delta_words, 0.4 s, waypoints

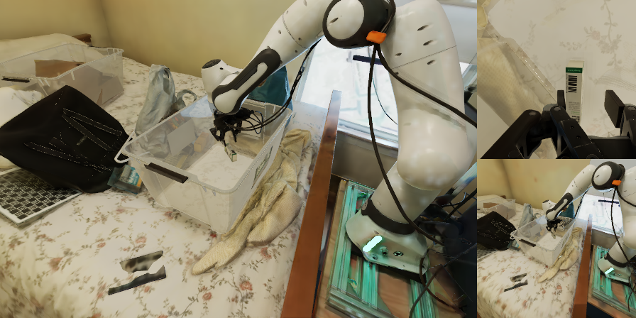R -1 573 834, 22 97 10, -89 24 -39, 45. Camera 679, 4 62 78, 100 -7 0

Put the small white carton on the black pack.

R right 10 down 79 away 24 tipnear 1 ccw 2 tipleft 1 open 1
